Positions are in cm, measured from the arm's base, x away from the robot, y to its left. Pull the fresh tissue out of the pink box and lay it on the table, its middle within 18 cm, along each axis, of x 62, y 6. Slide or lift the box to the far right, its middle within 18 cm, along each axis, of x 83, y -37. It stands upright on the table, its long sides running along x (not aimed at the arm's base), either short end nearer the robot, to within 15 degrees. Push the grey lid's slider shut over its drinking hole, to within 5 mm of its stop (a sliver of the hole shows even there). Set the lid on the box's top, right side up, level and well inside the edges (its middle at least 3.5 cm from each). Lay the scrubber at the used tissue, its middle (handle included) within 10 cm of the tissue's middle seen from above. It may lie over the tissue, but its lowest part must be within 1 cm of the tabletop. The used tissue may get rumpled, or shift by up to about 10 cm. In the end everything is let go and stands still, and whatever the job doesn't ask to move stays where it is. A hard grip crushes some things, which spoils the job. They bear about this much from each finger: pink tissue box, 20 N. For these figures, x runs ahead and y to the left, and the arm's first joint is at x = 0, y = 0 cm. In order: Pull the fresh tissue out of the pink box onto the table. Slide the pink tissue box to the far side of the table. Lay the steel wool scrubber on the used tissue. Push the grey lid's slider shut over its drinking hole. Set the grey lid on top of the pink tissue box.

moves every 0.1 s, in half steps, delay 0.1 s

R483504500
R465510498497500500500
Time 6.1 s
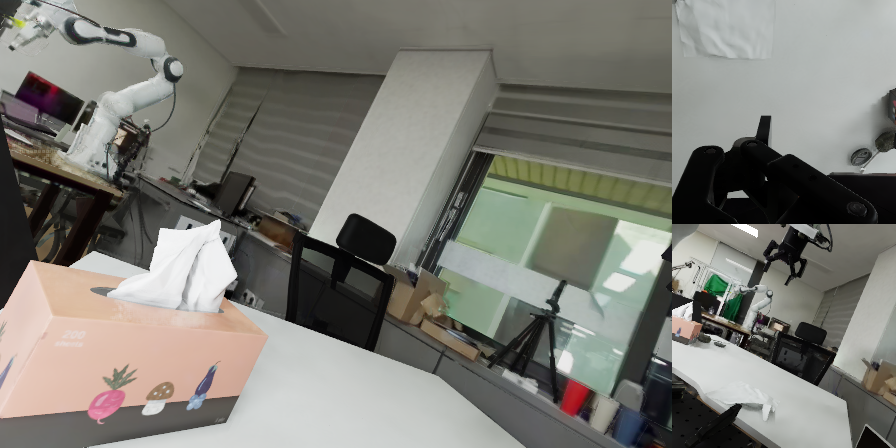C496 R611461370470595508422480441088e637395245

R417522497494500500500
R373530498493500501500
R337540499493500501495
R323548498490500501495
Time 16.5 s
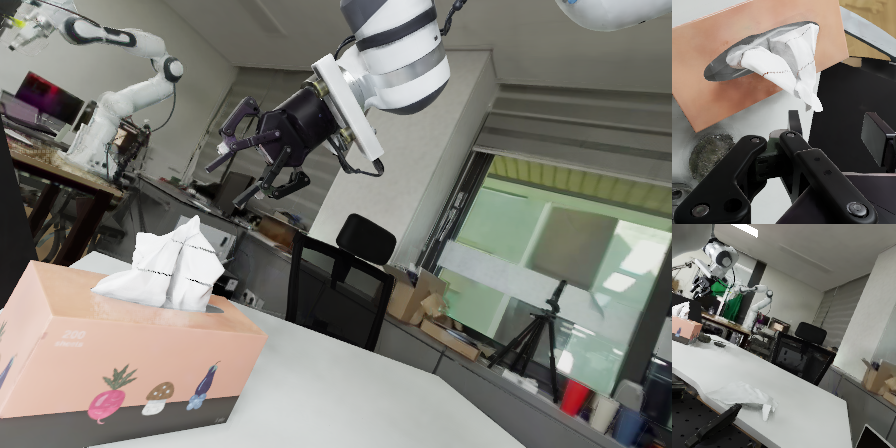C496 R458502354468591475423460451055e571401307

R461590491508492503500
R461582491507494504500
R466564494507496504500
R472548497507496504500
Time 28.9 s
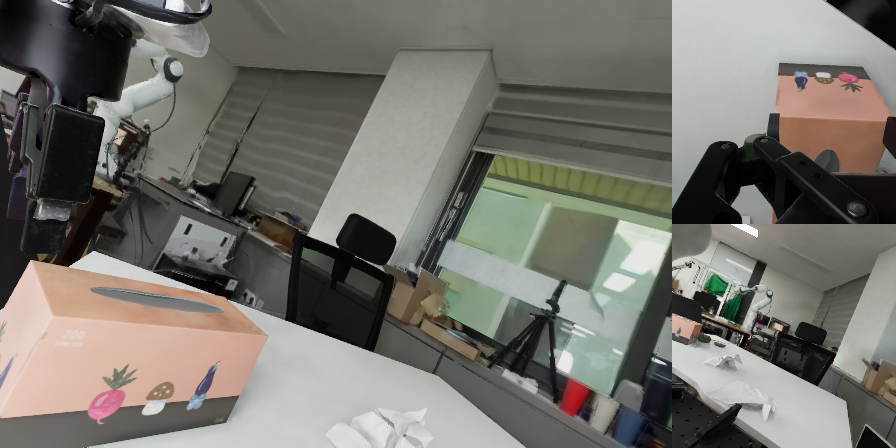C496 R445527315515597518419502559077e546419287

R479518507507504499500
R481518507507504499500
R481520507507504502500
R484520507507502502500
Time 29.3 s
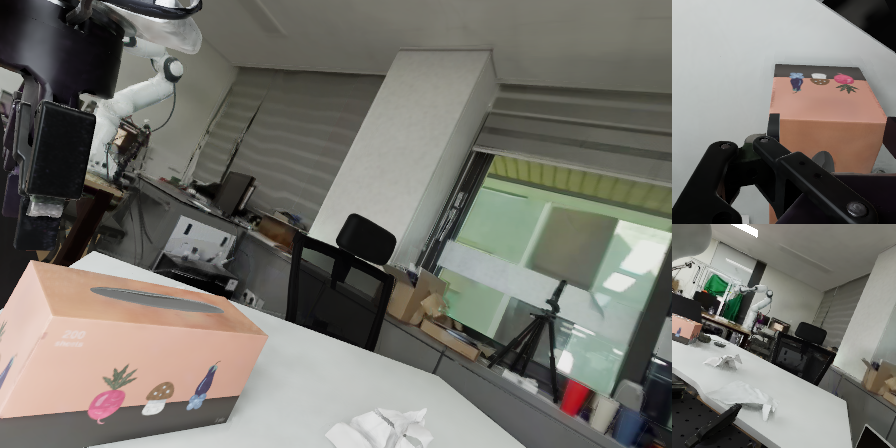C496 R444527316516597519419502559077e545421287

R489514503
R490506501
R494500500
R497496500
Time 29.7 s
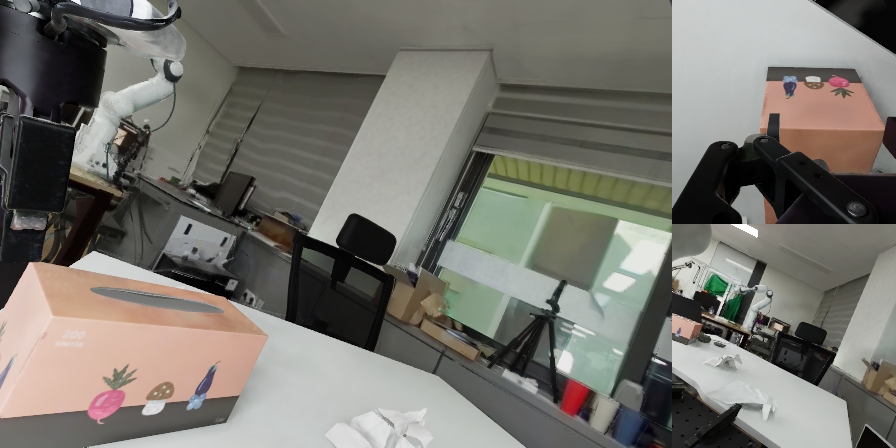C496 R442530316516596521420500560077e543424287

R500496500
R503496500
R503498500
R504498499
R504498499
R504498499
R504498499
R504498499
R504498499
R504498499
R506498500
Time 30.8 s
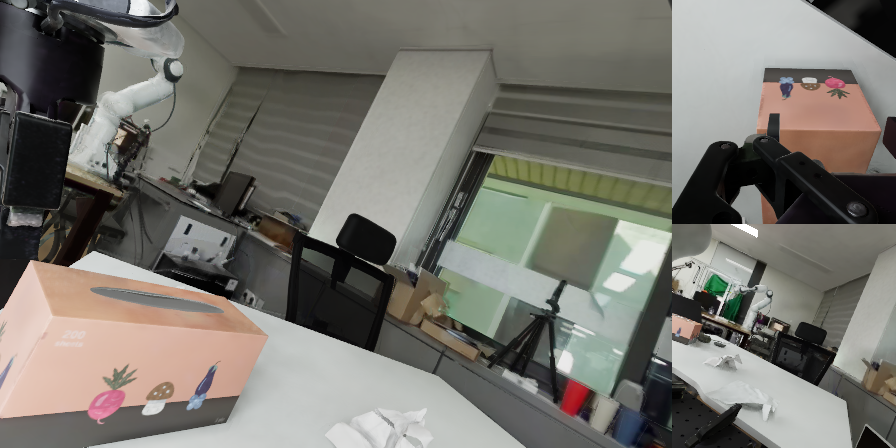C496 R441530316515596522420499560077e543424287

R506498500
R503500500
hold
hold
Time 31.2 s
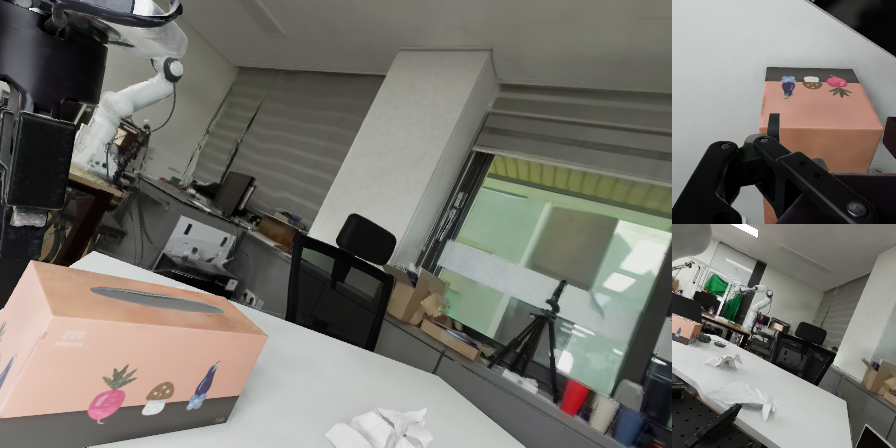C496 R442529316515596521420499560077e543423287

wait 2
R499520501
R499540501
R497580503
R496614504
R497622511
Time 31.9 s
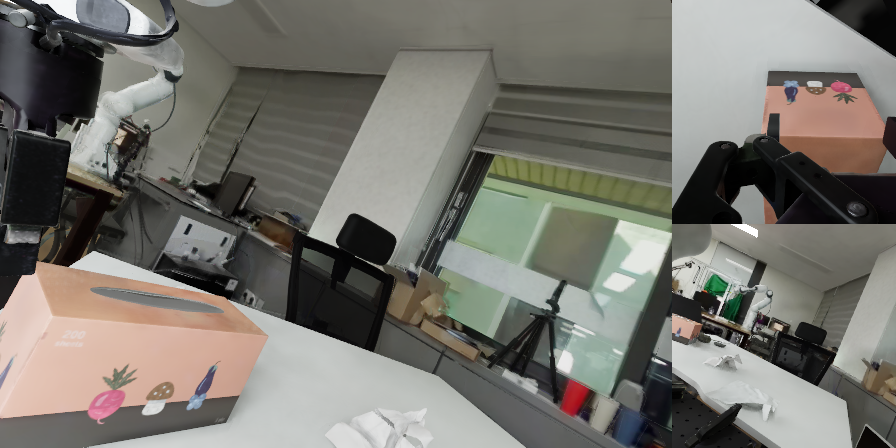C496 R443534316515597521419500559077e543425287

R498618518
R508582534
R518548547
R529520558
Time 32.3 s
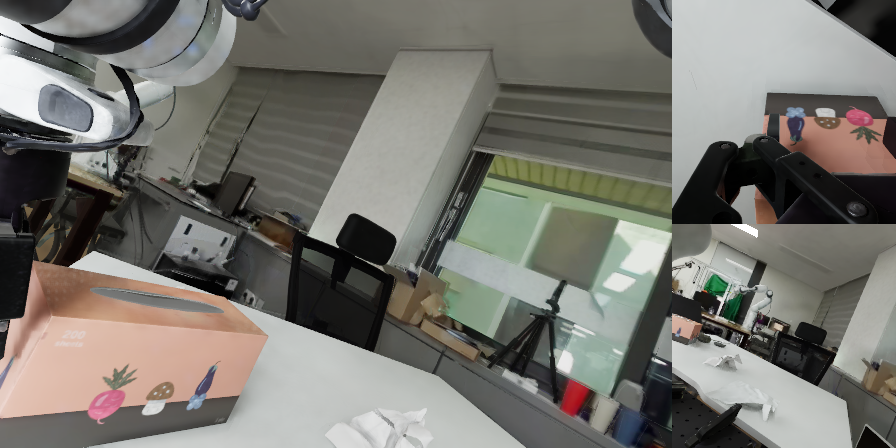C496 R445550318516596522419500559077e540430287

R536504566500504500500
R550498577
R564494586
R575494597
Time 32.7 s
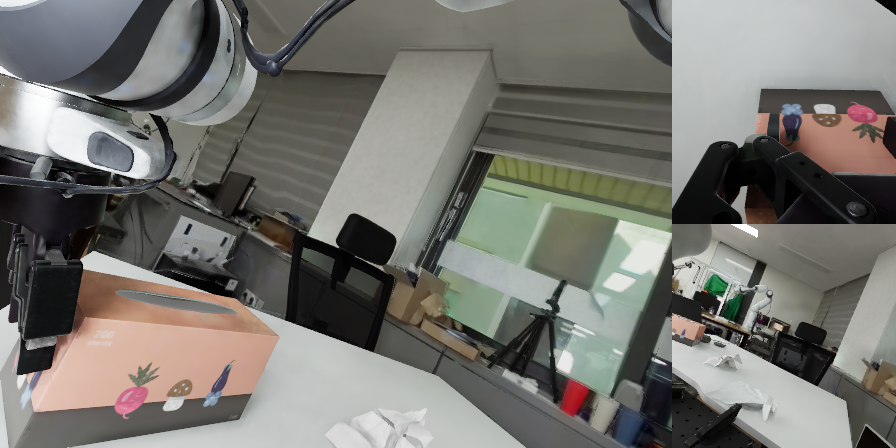C496 R449552327516596522421499561077e541429290

R583494603497500500500
R587494608497502500500
R590494608
R589494606499502499500
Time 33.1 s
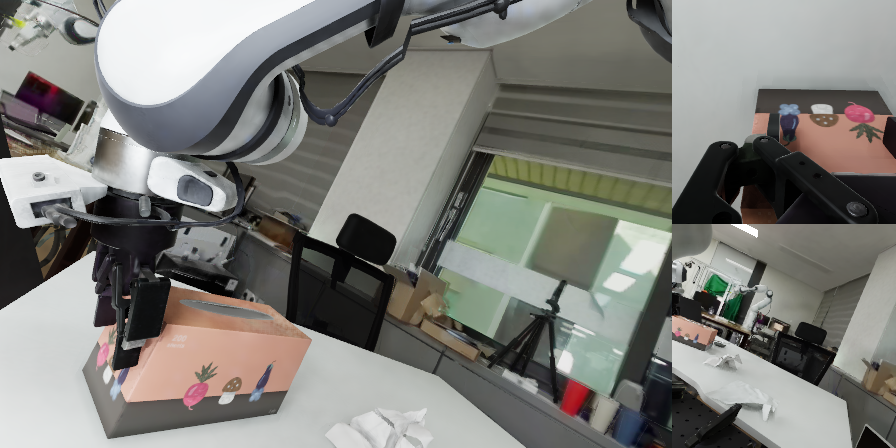C496 R460552343516596521422499562077e545424296

R586494603
R585494602499502499500
R582494602
R583494603497502500500
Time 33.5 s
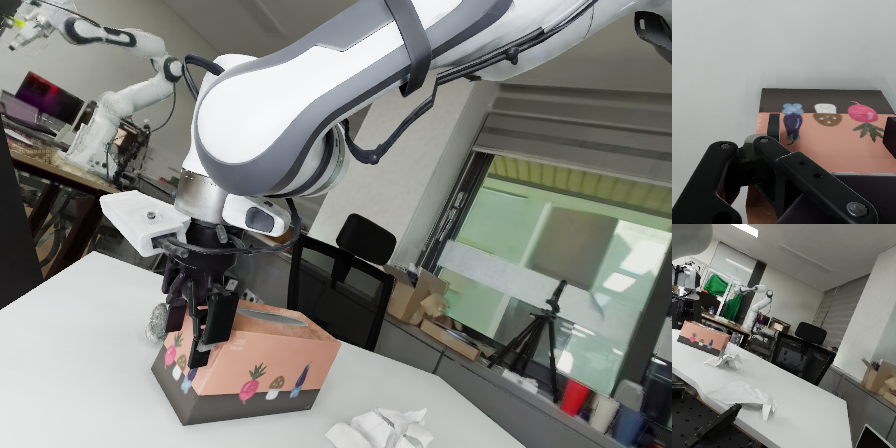C496 R473552359517596521423499564077e549420301

R582494605499504501500
R582494605
R582496605499504501500
R580496603497506500500
